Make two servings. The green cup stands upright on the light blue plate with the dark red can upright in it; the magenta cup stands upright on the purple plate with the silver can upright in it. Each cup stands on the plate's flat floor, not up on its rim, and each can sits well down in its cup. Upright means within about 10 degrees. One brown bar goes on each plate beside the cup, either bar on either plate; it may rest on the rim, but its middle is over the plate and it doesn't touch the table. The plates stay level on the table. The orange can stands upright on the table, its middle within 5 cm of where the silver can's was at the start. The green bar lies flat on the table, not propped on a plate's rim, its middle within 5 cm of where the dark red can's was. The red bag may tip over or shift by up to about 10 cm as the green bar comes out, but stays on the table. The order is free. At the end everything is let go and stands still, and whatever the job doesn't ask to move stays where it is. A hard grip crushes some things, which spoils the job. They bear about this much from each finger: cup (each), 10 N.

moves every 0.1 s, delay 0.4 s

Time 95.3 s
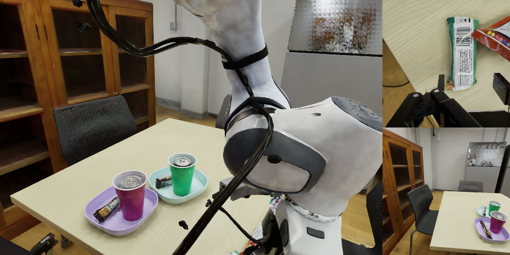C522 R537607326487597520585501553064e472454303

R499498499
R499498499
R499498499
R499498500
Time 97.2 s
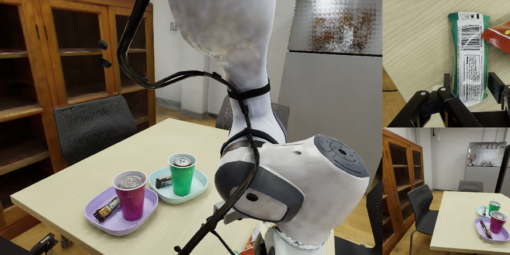C522 R536620327487597520585500553052e480461306

R500503501
hold
hold
R500499500500500500460
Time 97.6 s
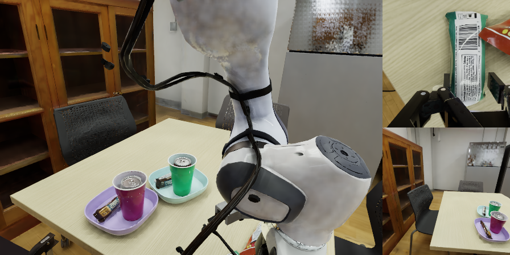C522 R536621328487597521585500553052e481462306

R500499500500500500460
R500499500500500500460
R500499500500500500460
R499499500500500500464
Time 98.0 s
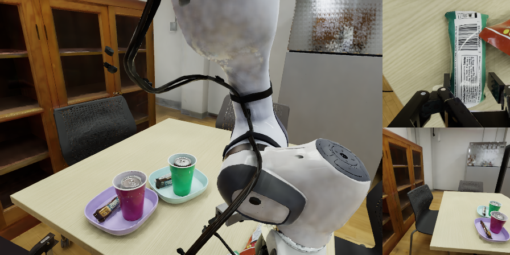C522 R536622328487597521585500553051e481463306

R499499500500500500464
R499499500500500500464
hold
hold
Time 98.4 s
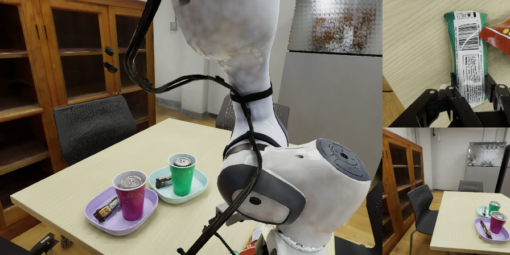C522 R536622328487597521585500553036e481463306

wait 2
R493496497
R487493495500498500490
R476484503500490500490
R467475511500482500490
R457462526499471500490
R448452537499462500490
R445448540499461501490
R446449537499462501490
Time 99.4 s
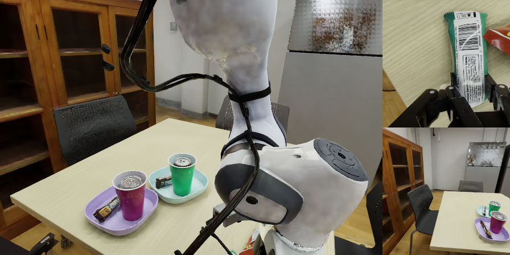C522 R534621329486597521581499558036e479461306

R453457527499468501490
R460465518499472501490
R470483507498480501490
R478498500498486501490
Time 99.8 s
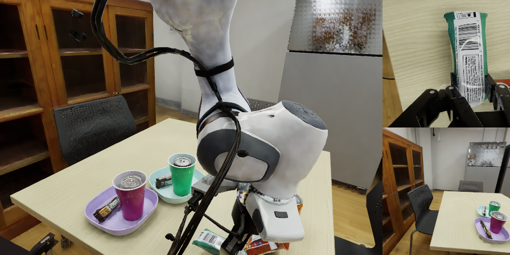C522 R524611340481597515559499581036e471455307

R483517496498492502490
R486532495498495502490
R488541496498497501490
R490546499
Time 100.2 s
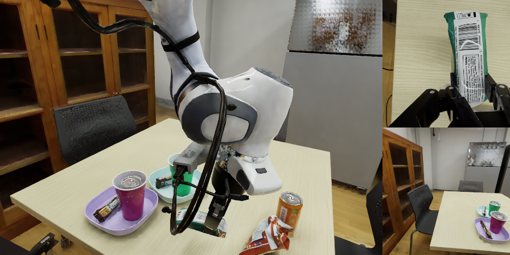C522 R514602349479597510535498593036e462449307

R492541500
R495534501
R499523502
R502516503
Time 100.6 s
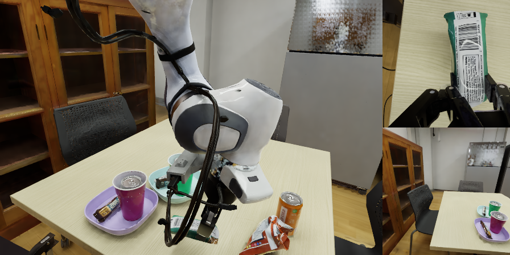C522 R510609349477597509532499595036e464451310

R503510503
R504506502
R503504501
R503503501
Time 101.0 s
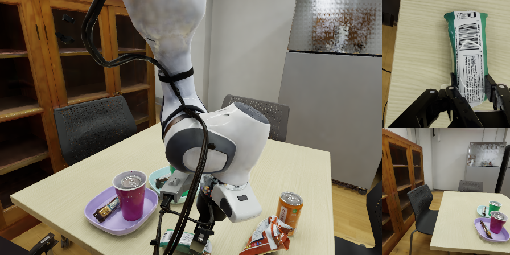C522 R507619348477597507531500595036e469456314

R503503501
R503503501
R503503501
R502503501
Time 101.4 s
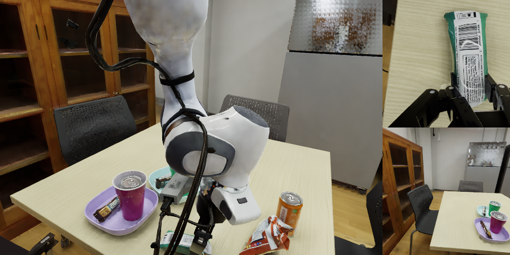C522 R507619349477597508531500595036e470457314

R501502501
hold
hold
hold
hold
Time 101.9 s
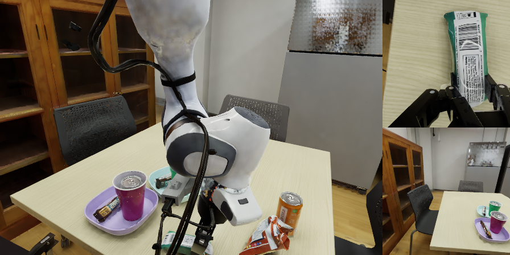C522 R508620349477597508531500595036e471458314

R500499499500500500524
R500499499500500500524
R500499499500500500524
R500499500500500500518
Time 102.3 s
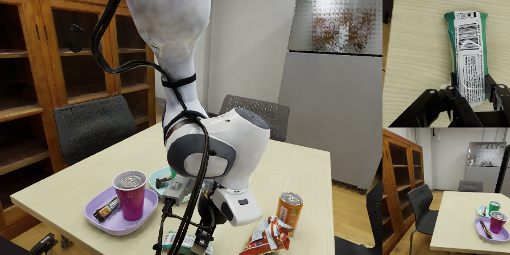C522 R508620349477597508531500595036e471458315

R499499500500500500510
hold
hold
hold
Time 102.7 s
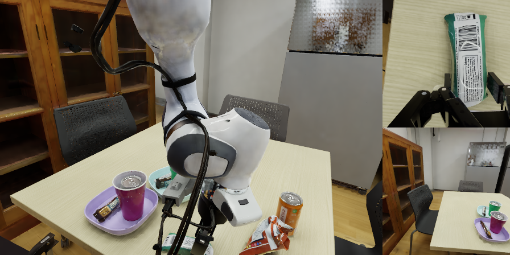C522 R508620349477597508531500595055e471458315

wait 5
R502487498
R505476497
R506456497
R504439495
R513438498498494500500
R522442502496490498500
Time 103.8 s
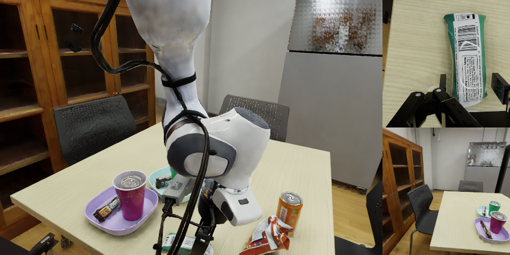C522 R509619349478597508531499595060e470457313

R540456510495484495522
R557468517495479494522
R570478521495476493519
R577485523495473493511
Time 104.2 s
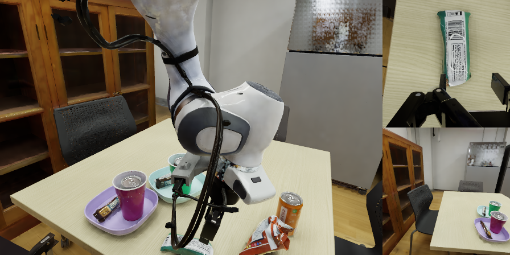C522 R514606350479597510528497596060e465452310

R581490522495472493500
R582493523495471493500
R578495521496473493500
R573496519496475494500
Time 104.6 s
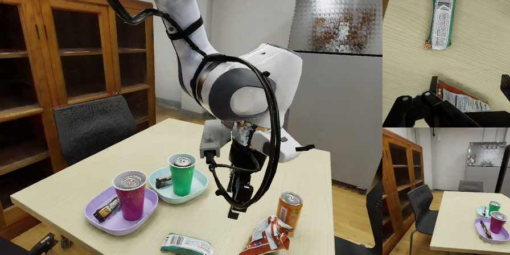C522 R532592357488599505505495600082e463451309

R564499514496479495500
R556501512496481496500
R540510507496487498500
R527518504496491499500
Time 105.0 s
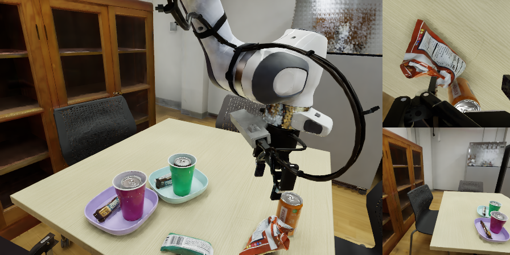C522 R553587365496600503478496597082e470456313

R516518500496494500500
R509515499496496501500
R507509498496498501500
R506506497497498500500
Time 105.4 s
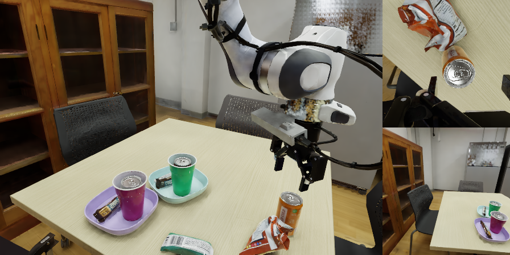C522 R565586369501600503465497594082e475461315

R505504496496498500500
R504504496496499501500
R503504497497499501500
R502504498
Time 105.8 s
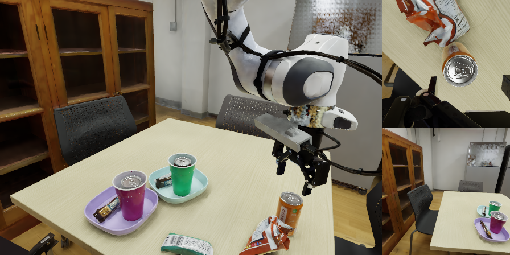C522 R567590369500600503463497593082e478465316

R501503499
hold
hold
hold
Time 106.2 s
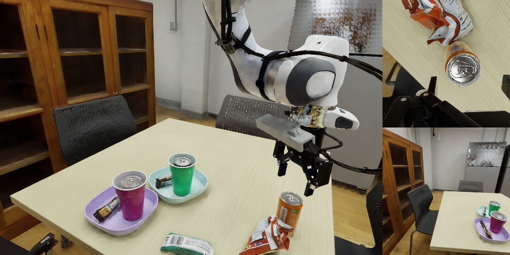C522 R568590369500600501461500592082e478465317

hold
hold
hold
hold
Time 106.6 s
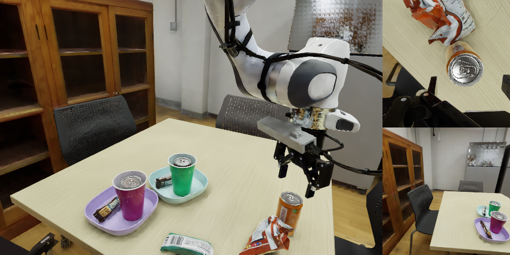C522 R569591368500600500461500592082e479466317

hold
hold
hold
R499508500
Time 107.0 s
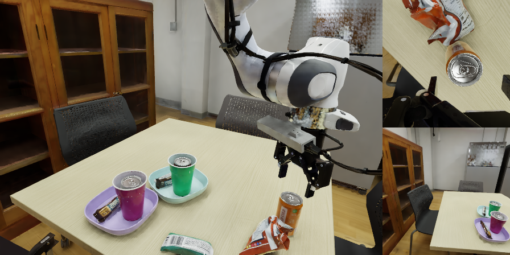C522 R569591369500600500461500592082e479467317

R500517500
R500527500
R501535501
R503534502
R506530504
R508520505502500497486
R509512505502500497486
R509506505502500497488
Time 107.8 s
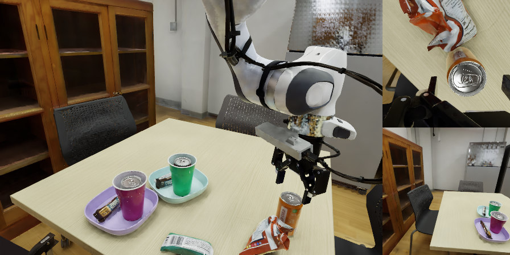C522 R567597368498600499461500592082e480468318

R508504505502500497500
R508503505502500497500
R507504504502500498500
R506504503
